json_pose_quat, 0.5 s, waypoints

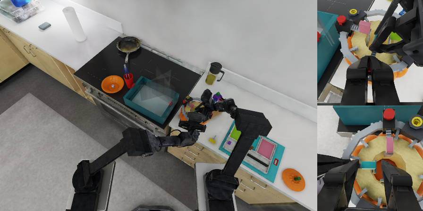R 418 -231 164, 25 62 -74, 89 -45 -8, 37. L 370 -208 173, 86 -17 -48, -19 -98 -1, 0. Camera -99 -23 1082, 51 2 -86, 5 -100 1
{"right": {"position": [0.418, -0.231, 0.164], "rotation": [0.218, -0.803, -0.476, -0.283], "gripper": 0.037}, "left": {"position": [0.370, -0.208, 0.173], "rotation": [0.045, 0.857, -0.087, 0.506], "gripper": 0.000}}

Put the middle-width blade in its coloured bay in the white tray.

{"right": {"gripper": 0.000}}
